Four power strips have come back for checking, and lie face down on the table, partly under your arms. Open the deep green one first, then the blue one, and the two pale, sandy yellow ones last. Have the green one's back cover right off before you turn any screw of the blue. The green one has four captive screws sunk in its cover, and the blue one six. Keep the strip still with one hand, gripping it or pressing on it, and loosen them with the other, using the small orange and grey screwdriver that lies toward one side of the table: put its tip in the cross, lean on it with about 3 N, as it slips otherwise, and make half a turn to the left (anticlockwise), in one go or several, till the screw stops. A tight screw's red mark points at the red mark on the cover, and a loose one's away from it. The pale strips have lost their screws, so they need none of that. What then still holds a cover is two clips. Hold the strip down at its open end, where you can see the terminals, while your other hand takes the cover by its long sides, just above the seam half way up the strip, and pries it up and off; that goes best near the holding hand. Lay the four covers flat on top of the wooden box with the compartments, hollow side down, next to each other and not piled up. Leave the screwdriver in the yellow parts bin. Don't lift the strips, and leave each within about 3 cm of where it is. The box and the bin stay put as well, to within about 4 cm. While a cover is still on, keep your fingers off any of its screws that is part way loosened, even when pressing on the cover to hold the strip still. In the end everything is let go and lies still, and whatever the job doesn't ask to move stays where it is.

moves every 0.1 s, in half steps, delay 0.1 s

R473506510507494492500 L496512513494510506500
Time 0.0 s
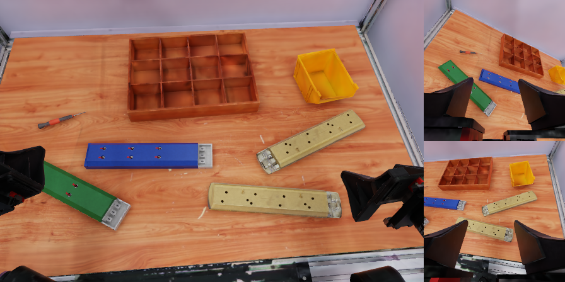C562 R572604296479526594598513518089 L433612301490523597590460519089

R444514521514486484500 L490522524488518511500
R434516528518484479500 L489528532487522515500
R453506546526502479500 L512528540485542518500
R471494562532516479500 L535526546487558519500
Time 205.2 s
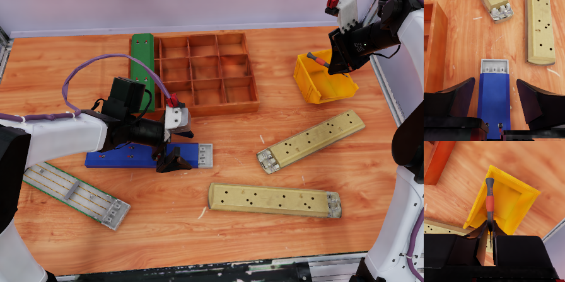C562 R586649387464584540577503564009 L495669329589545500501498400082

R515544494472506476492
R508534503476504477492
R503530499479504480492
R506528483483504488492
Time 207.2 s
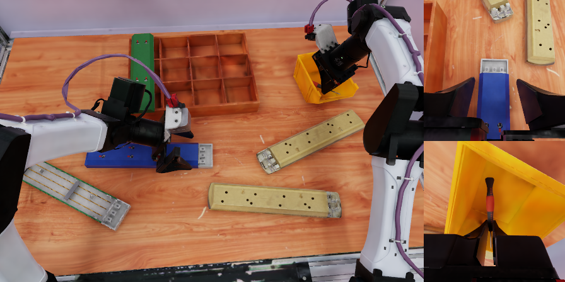C562 R586666386475594523578506562009 L495669329589545500501498400082

R508480513509502497492
R504482506507502498492
R502484501
R499486496
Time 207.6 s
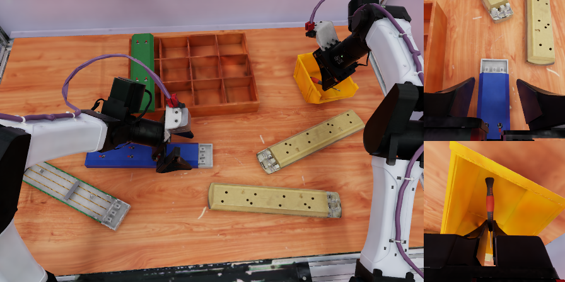C562 R586665388476593527579502562009 L495669329589545500501498400082

R498492493
R499502491
R499508491
R499510491
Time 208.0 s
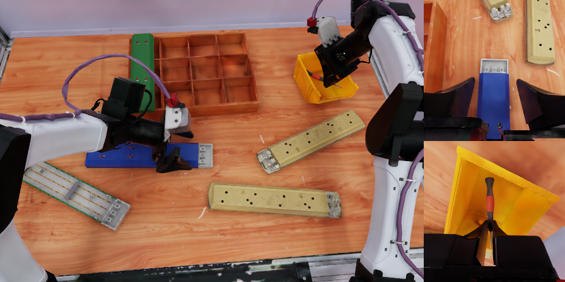C562 R586663388476593528579502562009 L495669329589545500501498400082

R497504495
R499504496
hold
hold
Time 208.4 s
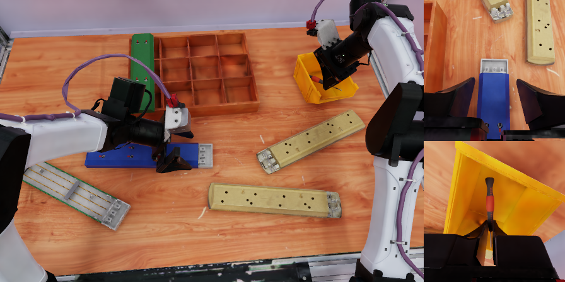C562 R586664387476593527579502561009 L495669329589545500501498400082

R500498500500500500518
R500498500500500500518
R500498500500500500516
hold
hold
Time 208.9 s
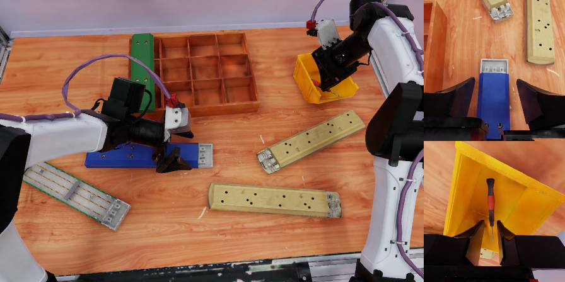C562 R586664387476593527579502561025 L495669329589545500501498400082

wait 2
R499450502509500509500
R497404501521500518500
R477368492525498525500
R460352480525496532500
R436394470512494527500
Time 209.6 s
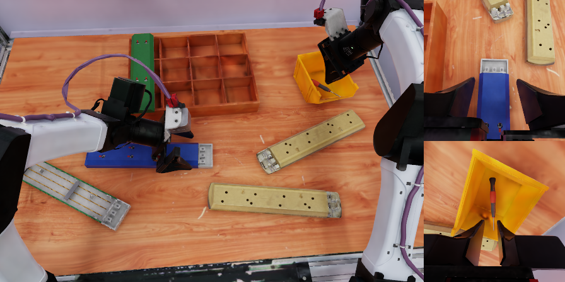C562 R586646386471588537579500561025 L495669329589545500501498400082

R416452455494490525500
R405502445478490522500
R417528453475490517500
R411524451476488515500
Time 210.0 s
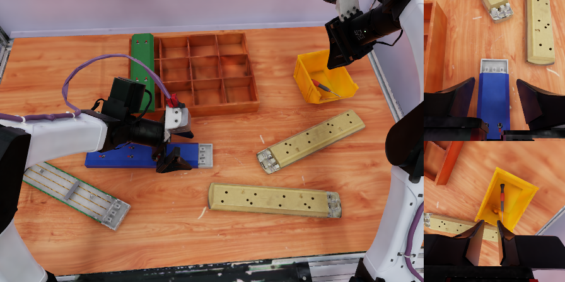C562 R576638381463586535577508564025 L495669329589545500501498400082

R413508450480490515500
R409498444480490516500
R423496453485492514500
R418500454485492514474
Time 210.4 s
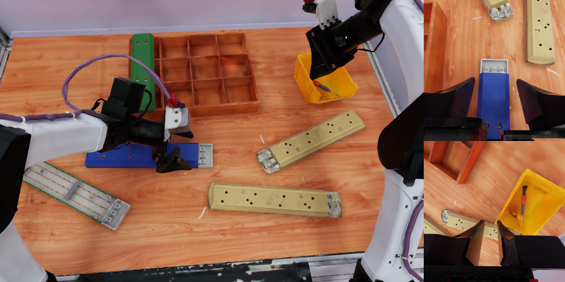C562 R566638376459587528574514566025 L495669329589545500501498400082

R418510449480492515474
R409514444478490516484
R422512455481492513500
R419514452481492513500
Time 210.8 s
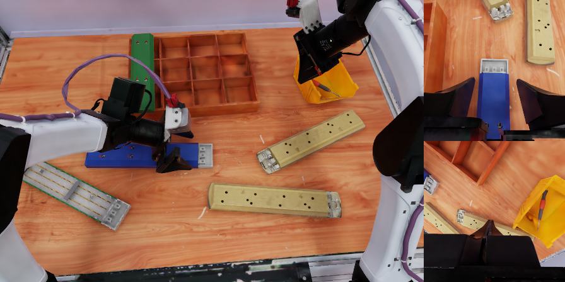C562 R556639370455587521571521567000 L495669329589545500501498400082

R420514450480492515500
R411518443480492515500
R424514456483492513500
R420516456485492514500
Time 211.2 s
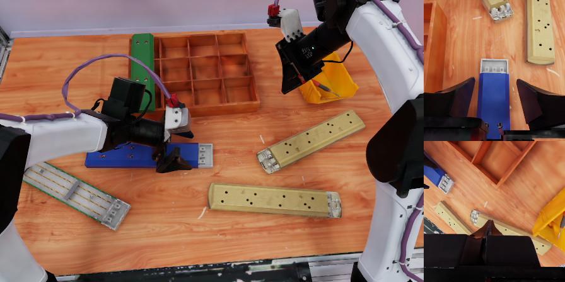C562 R545641362451587512568529567000 L495669329589545500501498400082

R418518460484492516500
R413524452482492515500
R424520462487492515500
R422522463487492515500
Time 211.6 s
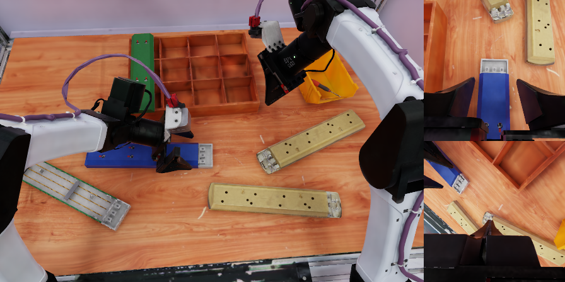C562 R536644357449586504565536567000 L495669329589545500501498400082

R419522465489492515500
R411528458486492516500
R423524464487492515500
R422526463487492515500
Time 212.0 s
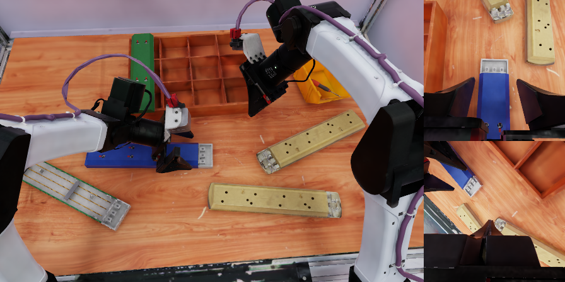C562 R525647351445584497561542567000 L495669329589545500501498400082

R423530466487494515500
R415544459484494516500
R428540463485494514500
R425544465485492514500
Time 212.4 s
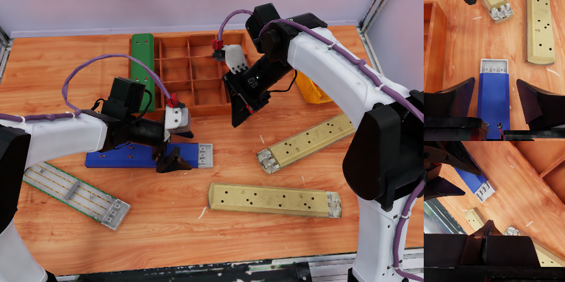C562 R516651346443582492558547566000 L495669329589545500501498400082

R430544470487494515500
R433554467484494511500
R436558464482494511500
R451550475484494509500
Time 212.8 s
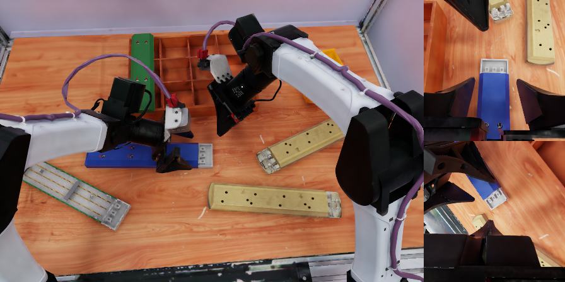C562 R509653342440579489555551566000 L495669329589545500501498400082

R466558482487496508500
R475562485487496506500
R478566484486496504500
R477562486488496504500
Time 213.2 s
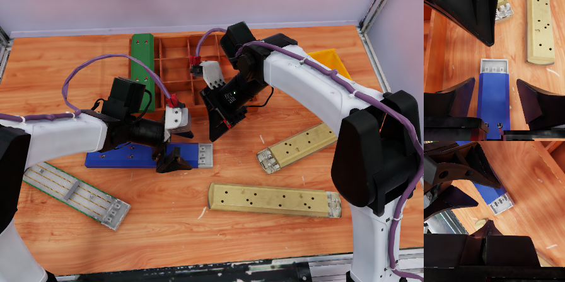C562 R506656341439578488554553566000 L495669329589545500501498400082

R475560485488496504500
R479558482488496504500
R479558482488494504500
R479558482488494504500
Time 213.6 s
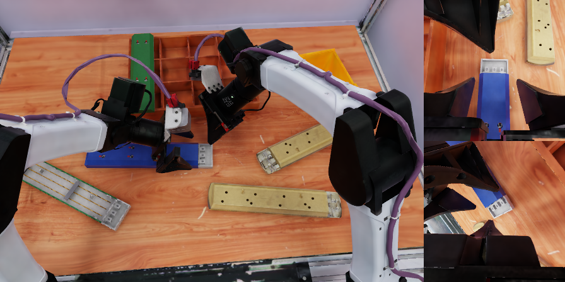C562 R505659341438578488554553565000 L495669329589545500501498400082

R480554483488494504500
R482548484489496503500
R484542484489496503500
R484540484489496503500
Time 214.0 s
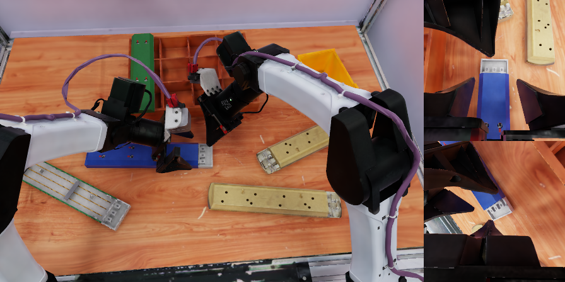C562 R505661341438577488554553565000 L495669329589545500501498400082

R487540483489496503500
R487540483489494503500
R489538484489496503500
R492524487491496501500
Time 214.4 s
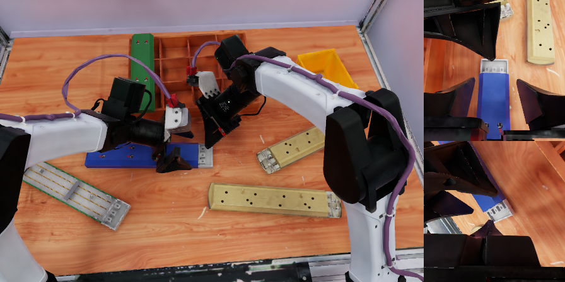C562 R503665340438577484553556564000 L495669329589545500501498400082

R496506494
R497494501
R499492504
R501492504
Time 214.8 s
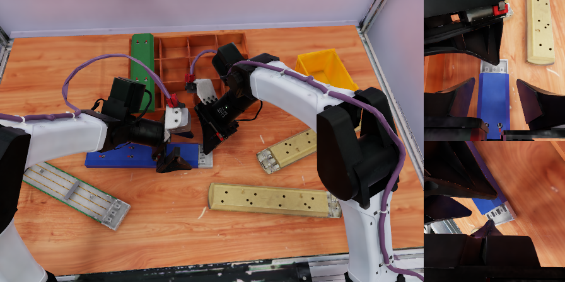C562 R503667339438576481552558563000 L495669329589545500501498400082

R501492504
R501494504
R501492504
R501494504
R501494503
R502496501
R504498499
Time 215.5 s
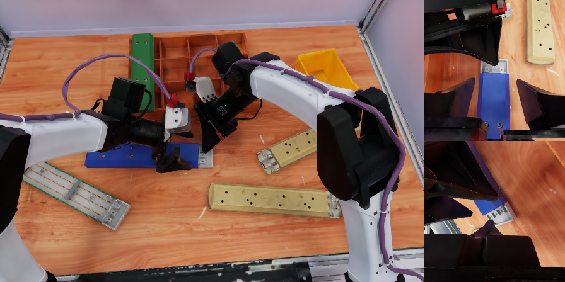C562 R502666339437576482551558563000 L495669329589545500501498400082

R504500499
hold
hold
hold
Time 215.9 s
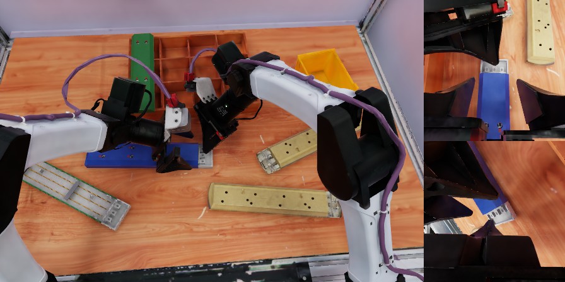C562 R502666339437576482551558563000 L495669329589545500501498400082

R501510503 L500502500
R498520506 L499504502
R498526506 L499506502502502501500
R498532506 L501508503
R498538506 L501510504
R501540504 L501512504
R502542501 L501514504
R503544499 L502516507
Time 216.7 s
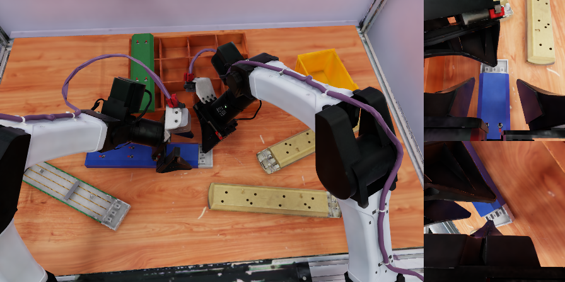C562 R502668340437576482551557564000 L495669329589545500501498400082

R512556496499502491500 L502518507503502499500
R521568494497502484500 L502520507
R521564494497502484500 L502520507
R525566496497502482500 L501526504500502500494
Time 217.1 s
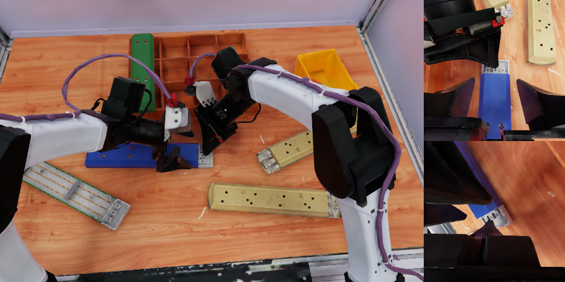C562 R503672339439577482552557563000 L495669330590544501501500400082

R527564496497502482500 L499530502497502501494
R529570495498502480500 L500534500497502501495
R528568492498502480500 L498530499
R530574491497502478500 L499528502
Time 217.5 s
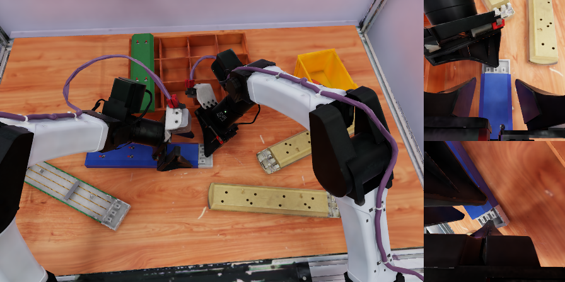C562 R503672340439577482553556563000 L495670330590544501501500400077

R532580492497502478500 L498528499
R535584491496502475500 L498530499
R537590489496502473500 L498530499
R541594491495502471500 L499530497
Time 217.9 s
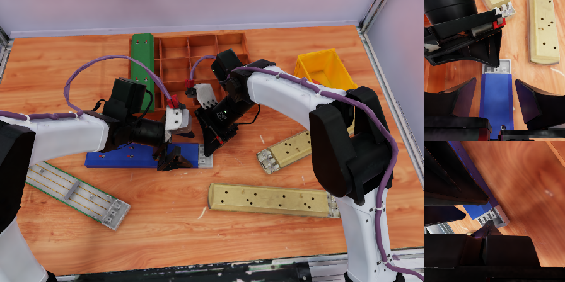C562 R503672340439577482553556563000 L495670330590544501501501400077

R544600489496502469500 L497530497
R544600489496502469500 L497528497
R544598489496502469500 L497528497
R544598489496502469500 L499526497
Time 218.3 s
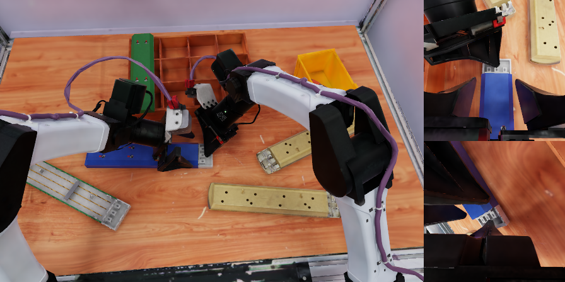C562 R503672340439577482553556563000 L495671330590544501501501400077

R544598489496502469500 L497526497
R544600489496502469500 L497524495
R544598489496502469500 L499512497
R544600489496502469500
